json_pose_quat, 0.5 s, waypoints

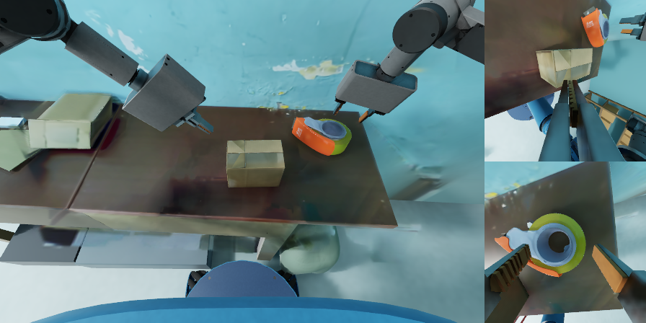R 579 -304 121, 21 4 -98, -31 -94 -10, 67. L 461 76 198, -1 -64 -77, -3 -77 64, 0. Base. Head 0 57. Camera 148 0 546, 54 0 -84, 0 -100 0
{"right": {"position": [0.579, -0.304, 0.121], "rotation": [0.036, -0.981, 0.162, -0.101], "gripper": 0.067}, "left": {"position": [0.461, 0.076, 0.198], "rotation": [0.342, 0.940, -0.013, 0.002], "gripper": 0.000}, "base": [0.000, 0.000, 0.000], "head": [0.001, 0.999]}

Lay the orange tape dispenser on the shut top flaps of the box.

{"right": {"position": [0.570, -0.289, 0.119], "rotation": [0.074, -0.891, 0.443, -0.068], "gripper": 0.068}, "left": {"position": [0.461, 0.075, 0.198], "rotation": [0.342, 0.940, -0.014, 0.002]}, "head": [0.000, 1.001]}
